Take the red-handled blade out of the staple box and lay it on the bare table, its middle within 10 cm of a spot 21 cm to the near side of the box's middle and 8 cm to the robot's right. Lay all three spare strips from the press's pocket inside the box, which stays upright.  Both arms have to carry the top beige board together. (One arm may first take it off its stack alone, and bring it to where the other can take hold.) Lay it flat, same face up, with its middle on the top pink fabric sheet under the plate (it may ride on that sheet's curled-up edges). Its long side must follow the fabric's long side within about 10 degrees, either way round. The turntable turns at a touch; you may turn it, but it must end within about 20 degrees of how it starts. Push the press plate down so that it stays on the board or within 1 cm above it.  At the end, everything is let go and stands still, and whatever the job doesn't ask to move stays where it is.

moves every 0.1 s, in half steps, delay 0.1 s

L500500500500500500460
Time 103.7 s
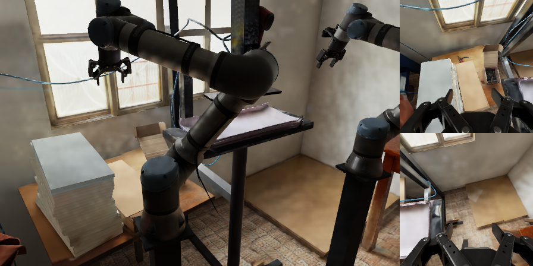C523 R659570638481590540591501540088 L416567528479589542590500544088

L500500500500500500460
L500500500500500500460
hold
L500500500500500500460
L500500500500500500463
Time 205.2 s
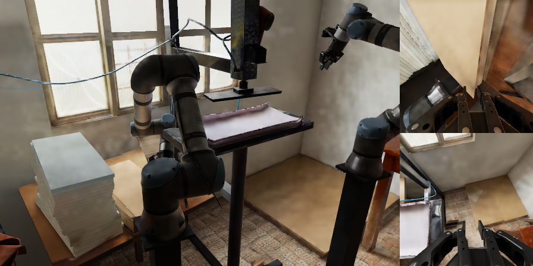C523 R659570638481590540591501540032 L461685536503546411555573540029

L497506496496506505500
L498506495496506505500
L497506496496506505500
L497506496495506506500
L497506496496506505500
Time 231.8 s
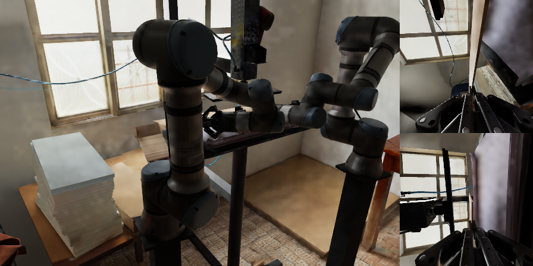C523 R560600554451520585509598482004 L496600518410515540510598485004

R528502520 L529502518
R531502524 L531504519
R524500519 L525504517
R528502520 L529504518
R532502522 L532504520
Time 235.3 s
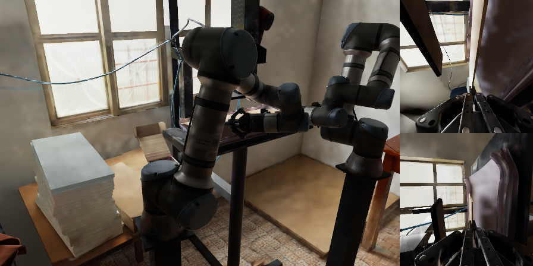C523 R588608574450522584510598481004 L525608537410517539511598484004

R514512509 L514514507
R512512508 L513512506
R512510508 L512512508
R510510507 L510510507
R508508506 L510510507
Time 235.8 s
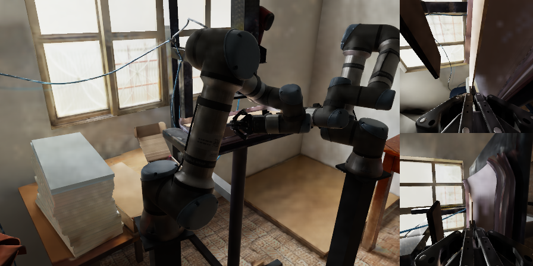C523 R590610575450522583510597480004 L527610538409517538512598483004

R508508506 L509508504
R506506505 L507508503
R506506505 L507508503
R506506505 L507506503
R505504504 L505506503
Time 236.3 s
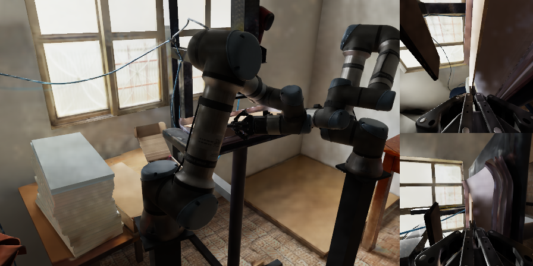C523 R591612576450523583510597480004 L528612539409517538512598483004

R505504504 L505504503
R505504503 L505504503
R505504503 L505506503
R505504503 L505506503
R505504504 L505506503
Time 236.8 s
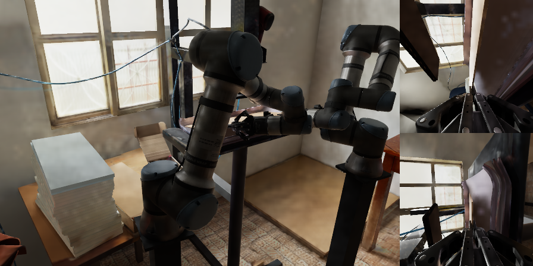C523 R592612576450523583510597480004 L529612540409517538512598483004

R505504504 L505506503
R505504504 L505506503
R505504504 L505506503
R505504504 L505506503
R504502502 L504504500
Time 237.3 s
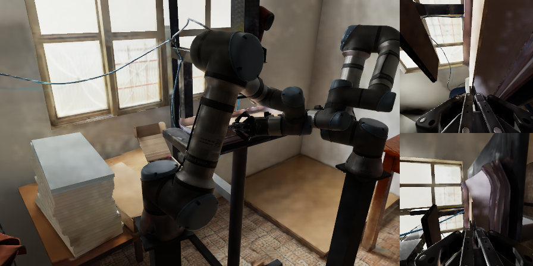C523 R593613577449523583510597480004 L529613540409517538512598483004

L504502500
hold
hold
hold
R500502500495500497518 L500502500495500497519
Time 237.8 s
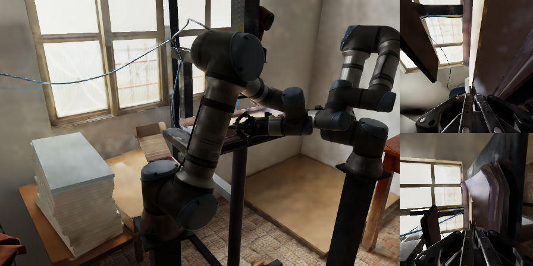C523 R593613577450523583510597480004 L530613540409517538512598483004

R499504502491500496518 L500502500491500496519
R499508502478500490518 L499506502479500488519
R497512501468500484518 L496506503468500482519
R499516502458500477510 L495508502458500477508
R499518502452500475500 L495510502451500474500
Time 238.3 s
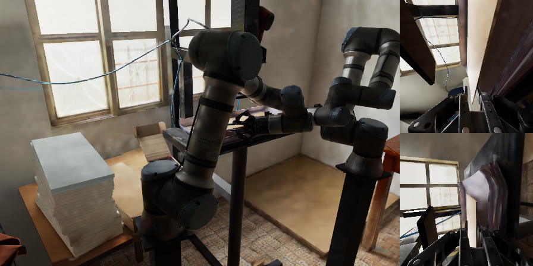C523 R593614577451531581514595472022 L530614541410524537515596476023

R502514496454498475500 L498508499454500475500
R502510492457498479500 L501504494458500477500
R506500483468498484500 L505498485468500482500
R510492474478498490500 L509492478478500490500
R509492478487500494500 L508492479487500494500
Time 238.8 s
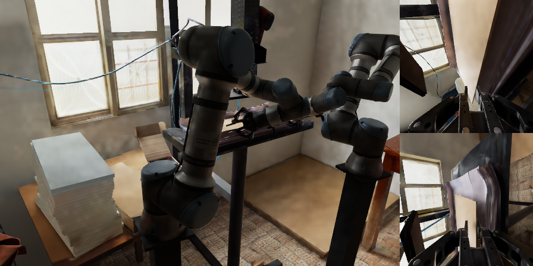C523 R594616577456553572525584452022 L530615540414541529526586456023

R510488476493500497500 L510488478493500497500
R511486477 L511486477
R510486478 L510486478
R510480478 L510478480
R510474478 L508474479
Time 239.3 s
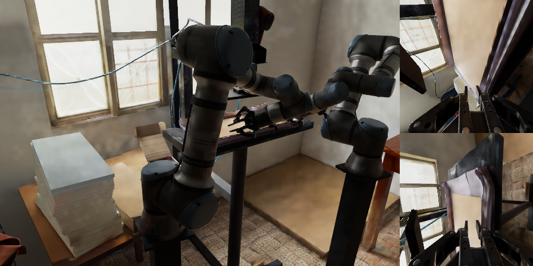C523 R595615573457557570526582449022 L532614537415544527528583452023

R509468482 L506466483
R508462484 L505460485
R506458487 L504458487
R505458489 L503456488
R504464491 L503462490
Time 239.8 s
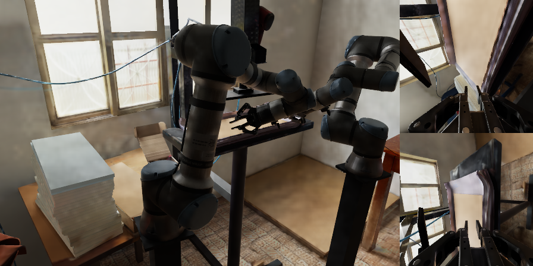C523 R597610571457558570526582449022 L533609534415545527528583452023

R502470492 L503468493
R501480494 L503478495
R500486496 L501486498
R501492498 L499492497
R500496500 L498494499
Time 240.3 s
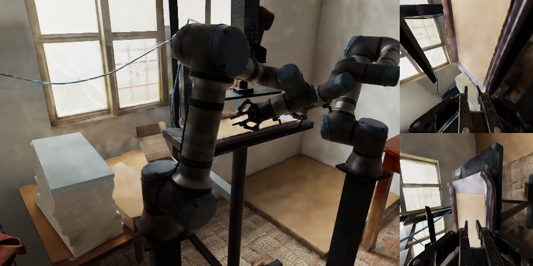C523 R597606570457558570526582449022 L534605533415545527528583452023

L498496499
hold
hold
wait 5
R500500500500500500478
R500500500500500500478
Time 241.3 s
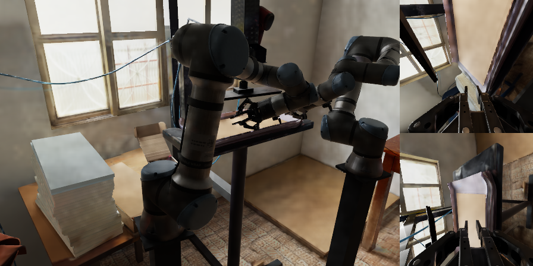C523 R597606570457558569526582449022 L534604533415545527528583452023

R500500500500500500478
hold
R500500500500500500489
hold
hold
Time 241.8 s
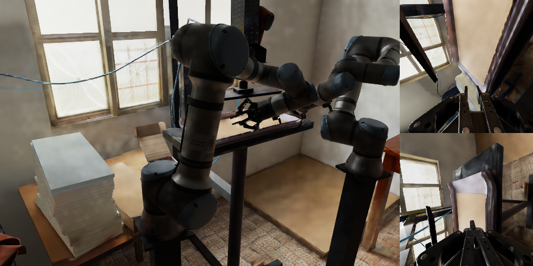C523 R597606570457558569526582449000 L534604533415545527528583452023

R492470498493502501500
R472396502475504506500
R455316516458506513500
R455290525455506516500
R464326525463504516500
R478380523477502511500
R489432514488502507500
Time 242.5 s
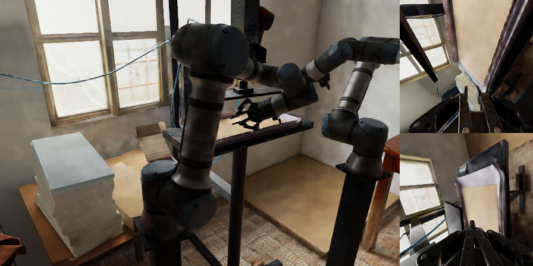C523 R592584571455567560521573435000 L534605533415545527528583452023

R494466508494502504500
R498484504
R499494502
hold
hold
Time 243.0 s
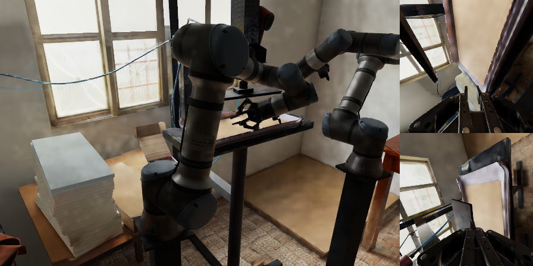C523 R591577573454568557518570431000 L534605533415545527528583452023

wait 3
R496502503502500496500
R487504514502502487500
R469508532501504476500
R448512552499504466500
R431518573497504461500
R424522583494504462500
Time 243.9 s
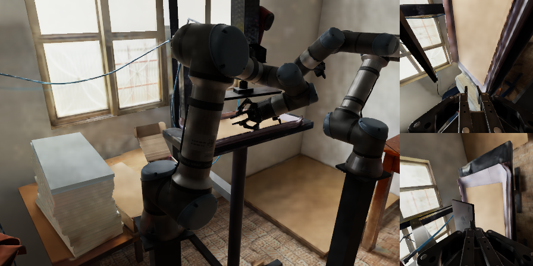C523 R588578576461571558524569431000 L534605533415545527528583452023

R434520577493502470500
R452516557494502479500
R471510537496500489500
R483504521498500495500
R490500511
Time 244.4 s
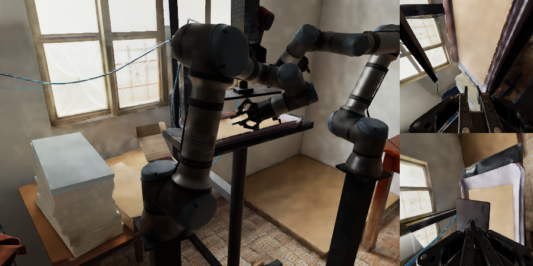C523 R579581585473578557532563429000 L534605533415545527528583452023

R496498505
R498498504
hold
hold
hold
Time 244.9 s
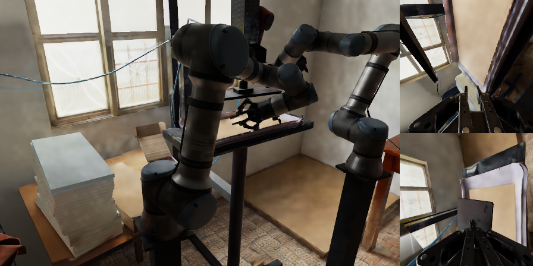C523 R578581586474578557533563429000 L534605533415545527528583452023

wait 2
R501502498
R501506498
R501514498
R500522500
R500532500
R500540500
R500546500
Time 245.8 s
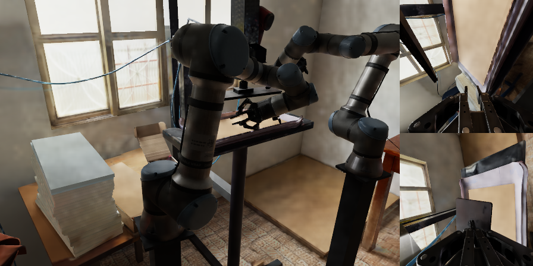C523 R578583586473578557533563429000 L534605533415545527528583452023

R500548500
R500552500
R500554500
R500554500
R500554500
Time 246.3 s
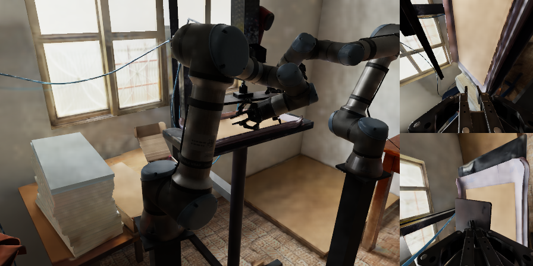C523 R578590586473578557532563429000 L534605533415545527528583452023

R501554498
R503554499
R502554501
R502556501
R502556501
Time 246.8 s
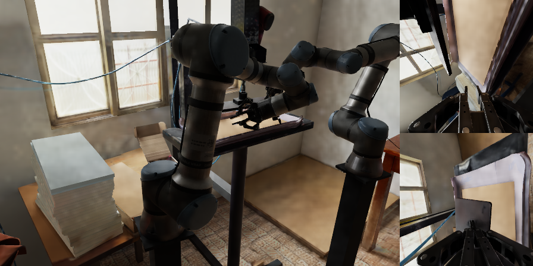C523 R578597586473578557532563429000 L534605533415545527528583452023

R502556501
R500554500
R500554500
R500554500
R502554501
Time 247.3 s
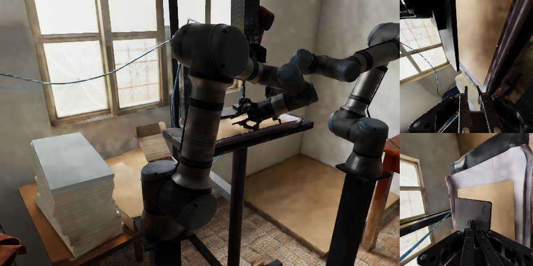C523 R578605586473578557532563429000 L534605533415545527528583452023

R502554501
R503554499
R503552499
R503552499
R502548501
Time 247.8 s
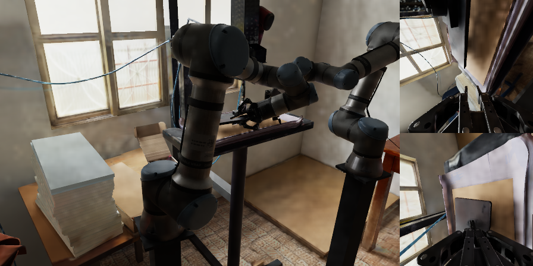C523 R578612586473578557532563429000 L534605533415545527528583452023

R502544501
R502536501
R502530501
R502524501
R502520501
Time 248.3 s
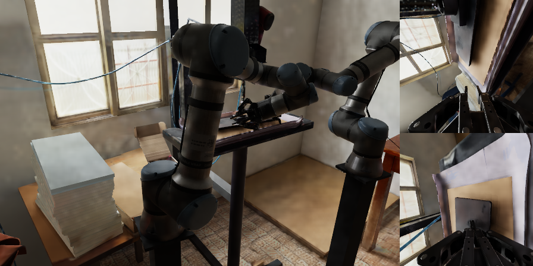C523 R578617586473578557532563429000 L534605533415545527528583452023

R502514501
R503510499
R503508499
R503506499
R503500499
R503494499
R504482497
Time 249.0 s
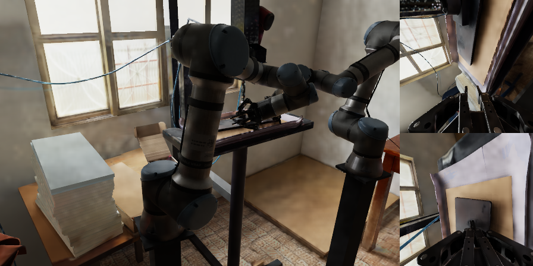C523 R578619586473578557533563429000 L534605533415545527528583452023

R504472497
R502460496
R502456496
R502460496
R502464496
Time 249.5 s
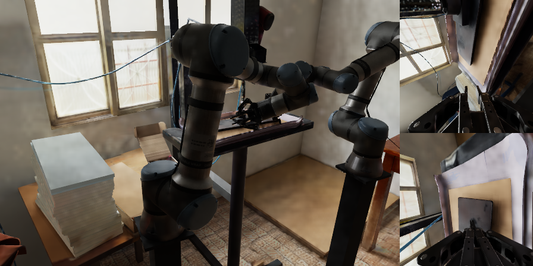C523 R578615586473578557533563429000 L534605533415545527528583452023

R502476496
R501484498
R501492498
R500496500
hold
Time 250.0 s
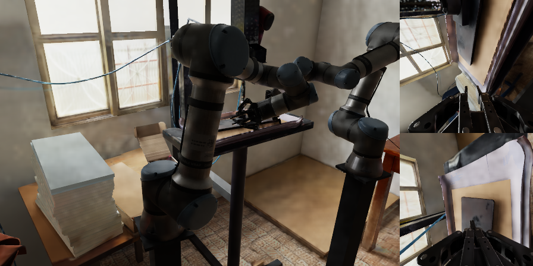C523 R579611585473578557533563429000 L534605533415545527528583452023

hold
hold
R501496498500500500540
R502492496500500500540
R504484491500500500540
R506476487500500500540
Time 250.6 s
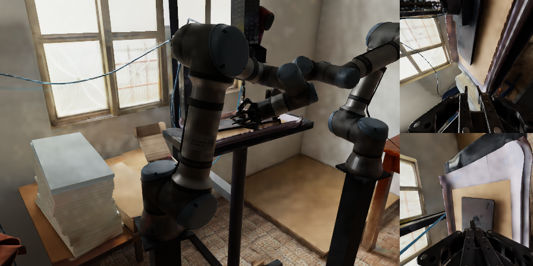C523 R579610585473578557533563429006 L534605533415545527528583452023

R508472484500500500533
R508468484500500500518
R509466482500500500505
R509464482500500500505
R508468484
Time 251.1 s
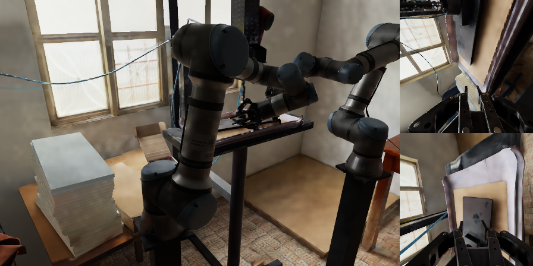C523 R580606583473578557533562429044 L534605533415545527528583452023

R506474487
R504482491
R503490495
R500494496
hold
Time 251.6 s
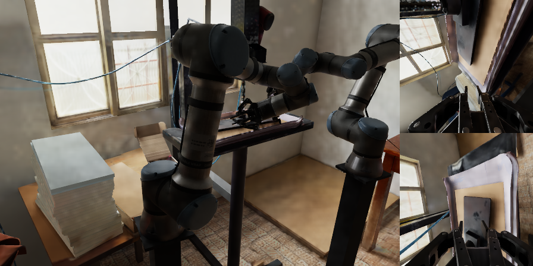C523 R581603581474578557533562429045 L534605533415545527528583452023

hold
hold
hold
hold
hold
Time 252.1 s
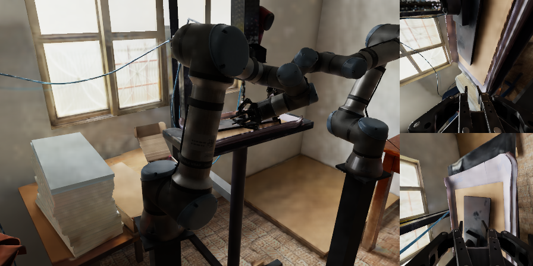C523 R581602581473578557533562429045 L534605533415545527528583452023

hold
hold
hold
hold
hold
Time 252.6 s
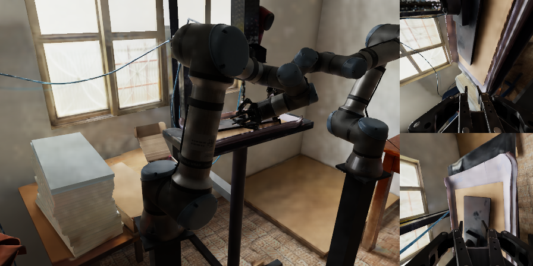C523 R581602581473578557533562429045 L534605533415545527528583452023

hold
hold
hold
hold
hold
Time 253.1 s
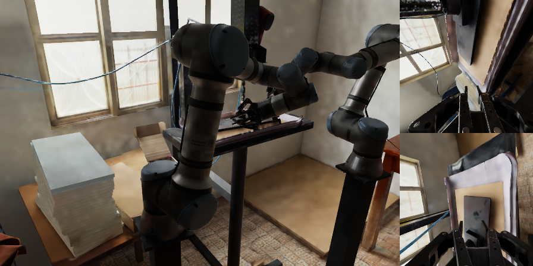C523 R580602581473578557533563429045 L534605533415545527528583452023

done
